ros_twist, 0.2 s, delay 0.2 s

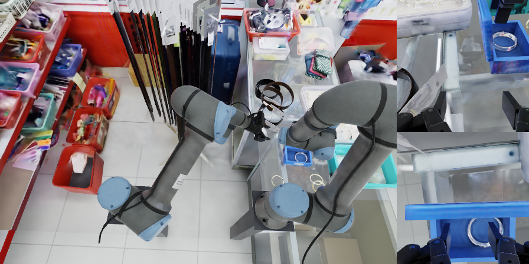R 362 -519 115, 11 -1 -99, -7 -100 0, 44. L 429 -357 95, -3 -81 -59, -100 8 -6, 65. Camera -192 6 1241, 47 1 -88, 4 -100 0

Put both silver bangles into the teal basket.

right_twist: {linear: {x: -0.038, y: 0.003, z: -0.016}, angular: {x: 0.01, y: 0.11, z: 0.00}}
right_gripper: {position: 0.023}
left_twist: {linear: {x: -0.006, y: 0.035, z: 0.012}, angular: {x: -0.01, y: 0.00, z: -0.02}}
left_gripper: {position: 0.087}
